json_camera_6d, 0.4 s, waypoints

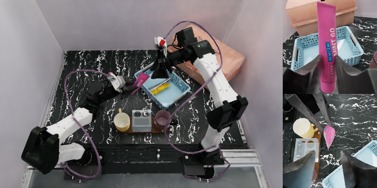R 51 -99 775, -91 26 32, -2 -80 59, 45. L -34 -44 829, 89 -41 18, 45 84 -30, 22. Camera 943, 0 -51 -86
{"right": {"position": [0.051, -0.099, 0.775], "rotation": [-0.414, -0.533, -0.738, -0.024, -0.804, 0.594], "gripper": 0.045}, "left": {"position": [-0.034, -0.044, 0.829], "rotation": [0.029, -0.354, -0.935, 0.447, 0.841, -0.305], "gripper": 0.022}}

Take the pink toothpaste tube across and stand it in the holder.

{"right": {"position": [0.027, -0.094, 0.788], "rotation": [-0.424, -0.636, -0.645, 0.035, -0.723, 0.690], "gripper": 0.046}, "left": {"position": [-0.033, -0.043, 0.830], "rotation": [0.030, -0.356, -0.934, 0.446, 0.841, -0.306], "gripper": 0.000}}
